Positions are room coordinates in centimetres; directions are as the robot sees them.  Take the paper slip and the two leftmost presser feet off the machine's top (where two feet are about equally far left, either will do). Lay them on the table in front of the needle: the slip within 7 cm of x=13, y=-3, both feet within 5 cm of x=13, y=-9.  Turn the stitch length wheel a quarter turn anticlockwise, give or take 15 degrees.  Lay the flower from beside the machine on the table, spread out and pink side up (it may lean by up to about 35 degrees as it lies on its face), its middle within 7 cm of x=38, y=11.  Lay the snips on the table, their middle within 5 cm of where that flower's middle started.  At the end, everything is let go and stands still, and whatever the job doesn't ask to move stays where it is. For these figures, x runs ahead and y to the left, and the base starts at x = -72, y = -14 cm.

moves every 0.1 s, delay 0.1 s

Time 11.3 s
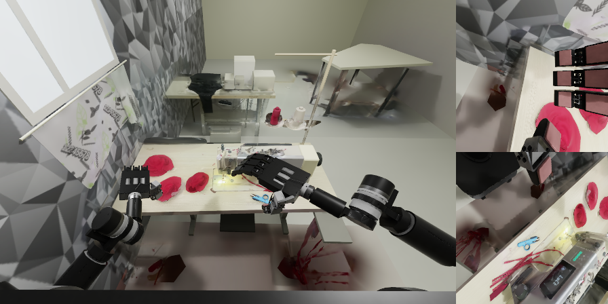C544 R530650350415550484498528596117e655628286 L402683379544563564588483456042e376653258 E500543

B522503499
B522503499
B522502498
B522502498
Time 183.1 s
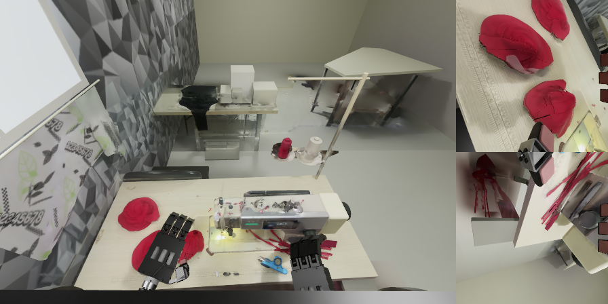C543 R574695296471573561569471567106e586626172 L452706321577554534546489412113e364656233 E500543

L507507500503500501500
L508507501502500501500e517503487
L507506501502500501500e518502482
L504507499502499501500
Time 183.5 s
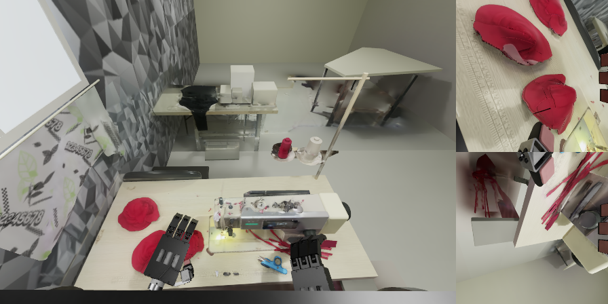C543 R574695296471573561569471567106e586626172 L455709322577553536546493412113e370657230 E500543

L505505500502500501500
L506504501
L504504501502500501500e516500485
L503504500e518500480
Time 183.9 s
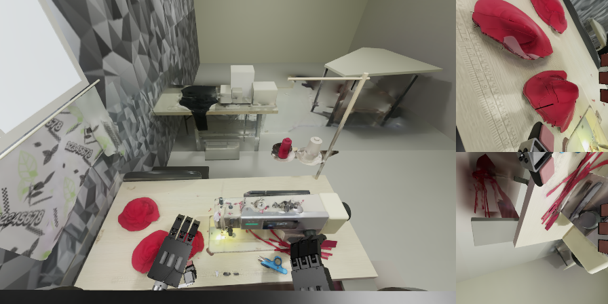C543 R574695296471573561569471566106e586626172 L457711322576553537546496411113e374658228 E500543

L501506499
L501504501
L500503501501500501500e510499490
L500503500e513499486
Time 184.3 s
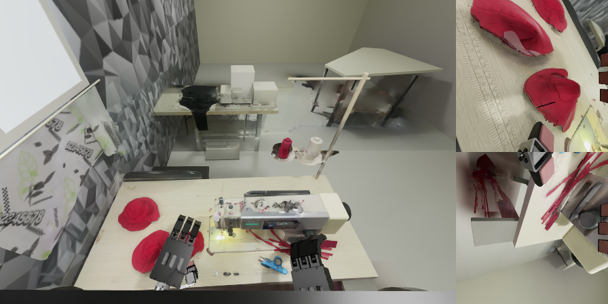C543 R574695296471573561569471566106e586626172 L458713322576553538546498411113e379658223 E500543

L499505499
L500504500
L500503501
L500502501501500500500e512498489
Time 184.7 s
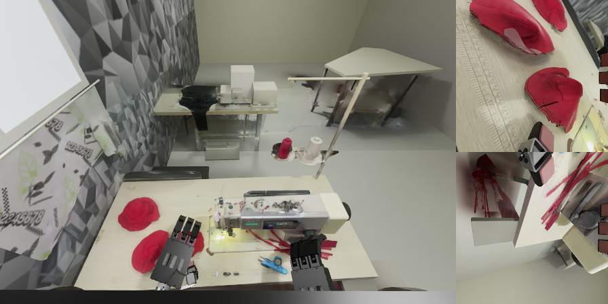C543 R574695296471573561569471566106e586626172 L458714322575554538547498412113e382657220 E500543

L500502500e514498486
L499504498
L500503500
L500502500
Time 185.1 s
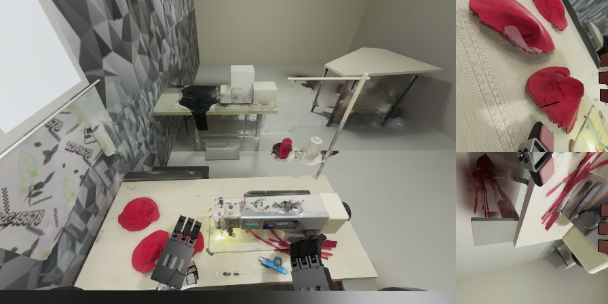C543 R574695296471573561569471566106e586626172 L458715322575553539547499412113e385657217 E500543

L500502500e508499494
L500503500e510498493
L499503500
L500502500
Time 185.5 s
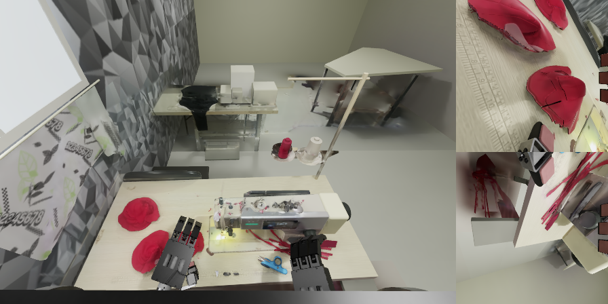C543 R574695296471573561569471566106e586626172 L458716323575553539547499411113e387657216 E500543

L500502500
hold
Le504499497
Le504499497
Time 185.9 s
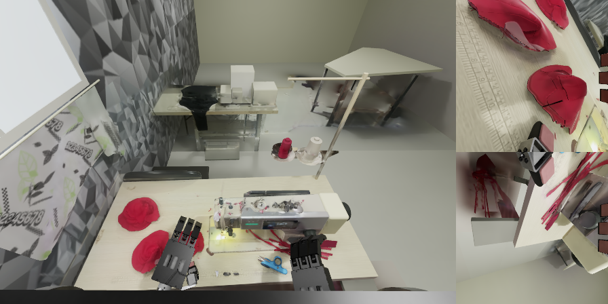C543 R574695296471573561569471566106e586626172 L458717323575553539546499411113e388657216 E500543

hold
hold
hold
hold
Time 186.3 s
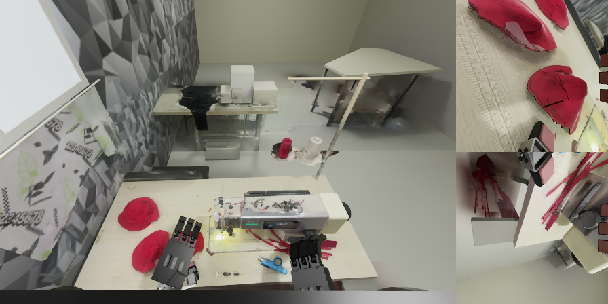C543 R574695296471573561569471566106e586626172 L458717323575553539547499412113e388657216 E500543

L499500503
L498500506
L497500508
L497500508
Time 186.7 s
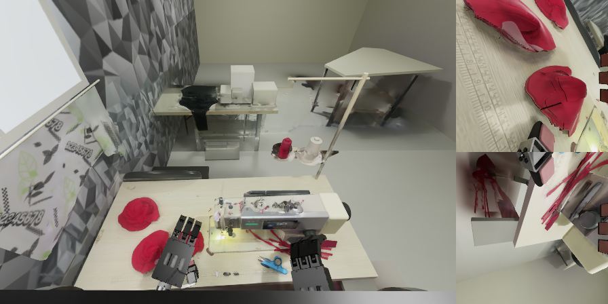C543 R574695296471573561569471566106e586626172 L458717324575553539546499411113e388657216 E500543

L497500508
L497500508
L497500509e504500501
L497500509e505500501
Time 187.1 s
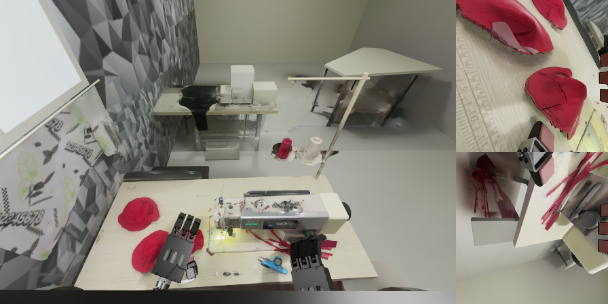C543 R574695296471573561569471566106e586626172 L457717328575553539546499411113e388657218 E500543

L498497505
L499493503
L499490502
L499489502
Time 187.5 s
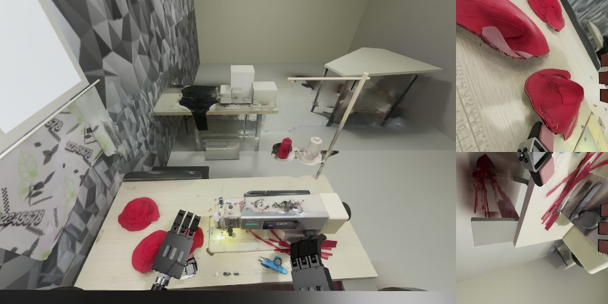C543 R574695296471573561569471566106e586626172 L456715330575553539546499411113e389657218 E500543

L499489504
L499488505
L499491503
L499492503
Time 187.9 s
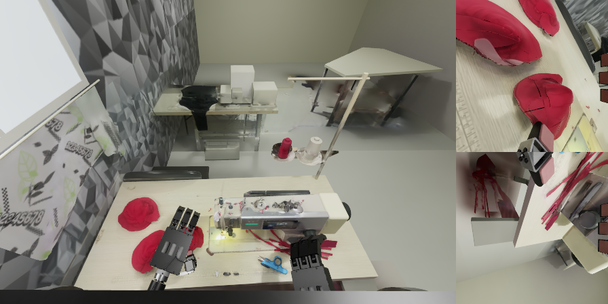C543 R574695296471573561569471566106e586626172 L456710331575553539546499411113e389656216 E500543

L499489505
L499490505
L499490506
L499489508
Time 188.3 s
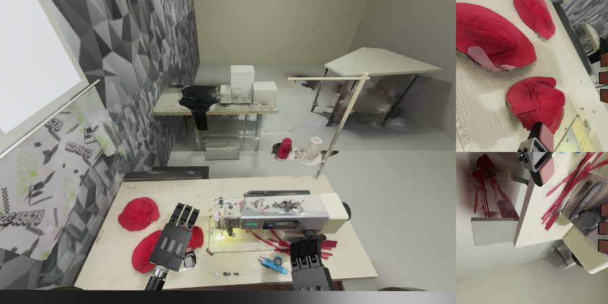C543 R574695296471573561569471566106e586626172 L455706333575553539546499411113e389656215 E500543

L499490507
L500495503
hold
hold
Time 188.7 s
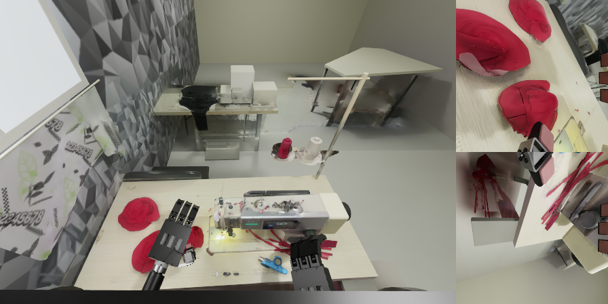C543 R574695296471573561569471566106e586626172 L455703335575553539547499411113e390656214 E500543

hold
L499503495496499498500
L498505490492497497500
L497506487491497496500
L498504491494498497500
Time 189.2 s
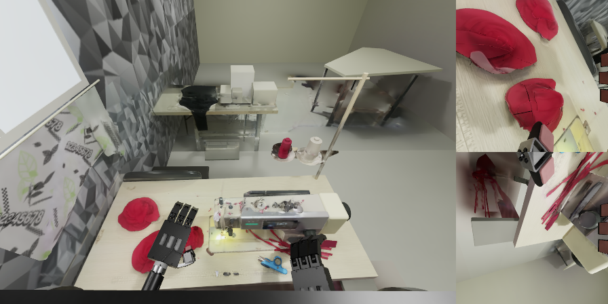C543 R574695296471574561569471566106e586626172 L455704333576554536548491413113e393655210 E500543

L498504493494498497500
L498506490491497496500
L498507489490497496500
L499509492493498497500
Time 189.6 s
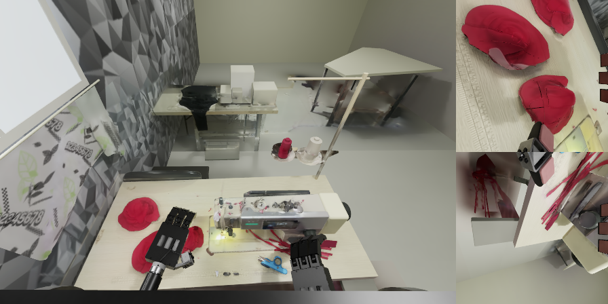C543 R574695296471574561569471566106e586626172 L454707329577554533550479416113e399652204 E500543

L499511496496499498500
L499510498
L499509500499500499500
L500509501498500499500
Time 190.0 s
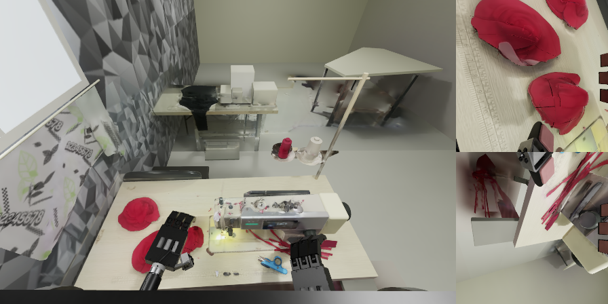C543 R574695296471574561569471566106e586626172 L454711327578554531551472418113e402651203 E500543

L500508501
L500507501
L500505501499500500500
L500505501
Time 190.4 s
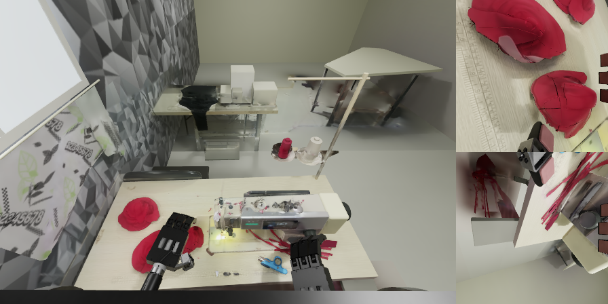C543 R574695296471574561569471566106e586626172 L454714327579554530551471419113e401652204 E500543

L500505500
L500505500499500499500
L500505501
L499505501
